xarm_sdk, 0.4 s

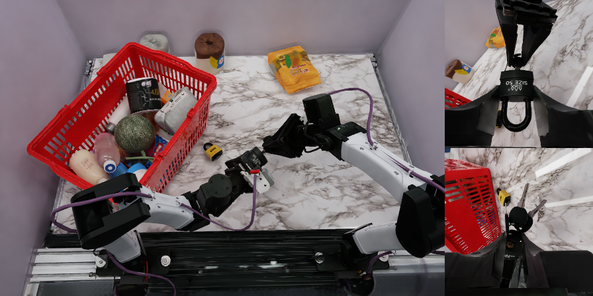R 292 -93 135, 43 53 -73, -34 -65 -68, 26. L 238 -38 139, 71 -70 -8, -63 -58 -51, 53. Camera -162 56 938, 49 -1 -87, -2 -100 0
right.set_servo_cartesian([292.3, -93.0, 135.4, -137.1, -5.6, -32.8])
right.set_gripper_position(214)
left.set_servo_cartesian([237.8, -38.1, 139.1, -98.8, -59.2, -127.1])
left.set_gripper_position(434)

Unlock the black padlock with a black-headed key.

right.set_servo_cartesian([281.2, -82.5, 132.8, -136.3, -5.3, -33.2])
right.set_gripper_position(0)
left.set_servo_cartesian([237.3, -37.9, 138.0, -99.3, -58.9, -127.2])
left.set_gripper_position(99)
